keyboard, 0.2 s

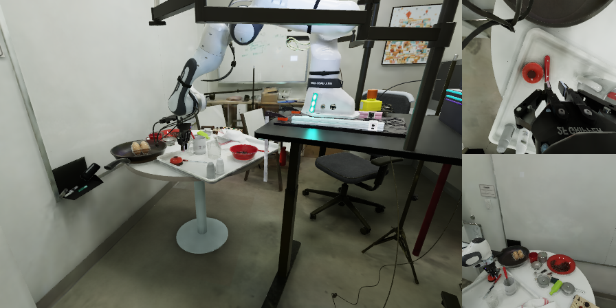R -258 394 1157, -9 99 6, 28 -3 96, 24. Camera 473, 0 35 94, 100 1 0

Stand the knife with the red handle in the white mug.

> a1 r1 x1
